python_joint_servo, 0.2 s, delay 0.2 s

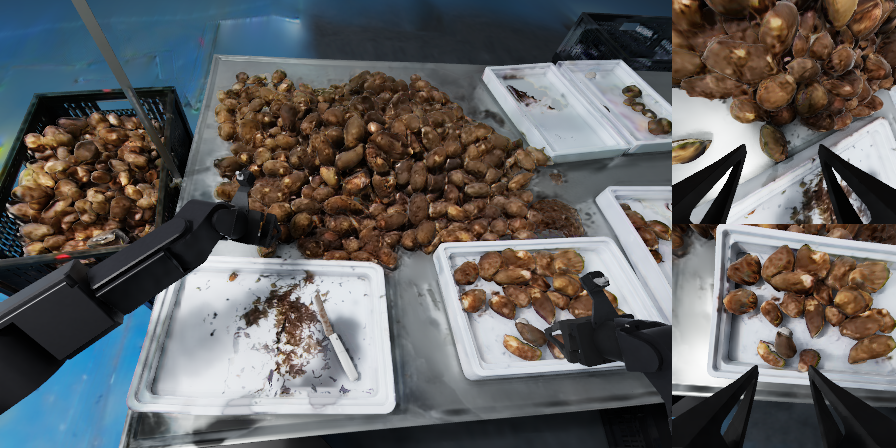R joints 35 79 -31 -66 -75 34 56, 303 -683 143, 39 -1 -92, 9 -99 5, 58. L joints 58 2 -64 62 65 29 -56, 571 -126 92, 36 -44 -82, -41 -87 29, 81. Camera 185 -206 714, 53 -11 -84, -8 -99 8
right.servo_j([0.614, 1.378, -0.537, -1.146, -1.303, 0.598, 0.972])
right.gripper.move(0.058)
left.servo_j([1.009, 0.043, -1.111, 1.074, 1.134, 0.513, -0.978])
left.gripper.move(0.081)

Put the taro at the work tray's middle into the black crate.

right.gripper.move(0.059)
left.servo_j([1.004, 0.041, -1.109, 1.074, 1.141, 0.513, -0.980])
left.gripper.move(0.080)
